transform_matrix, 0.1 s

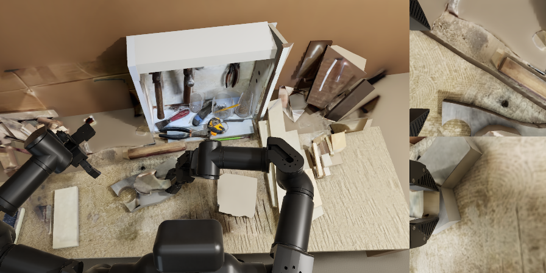R 388 98 51, -5 52 -85, -100 -10 0, 41. L 449 401 122, 9 -11 -99, -75 -66 0, 108. Camera -30 -35 1223, 48 -2 -88, -2 -100 1
right matrix: 0.086 -0.995 -0.047 0.388 -0.850 -0.098 0.517 0.098 -0.519 -0.004 -0.855 0.051; gripper: 0.041
left matrix: 0.651 -0.754 0.090 0.449 -0.746 -0.657 -0.107 0.401 0.140 0.002 -0.990 0.122; gripper: 0.108

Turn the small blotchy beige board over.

right matrix: 0.022 -1.000 -0.007 0.386 -0.849 -0.023 0.527 0.100 -0.527 -0.006 -0.850 0.057; gripper: 0.030
left matrix: 0.652 -0.753 0.090 0.449 -0.746 -0.658 -0.106 0.401 0.138 0.002 -0.990 0.122
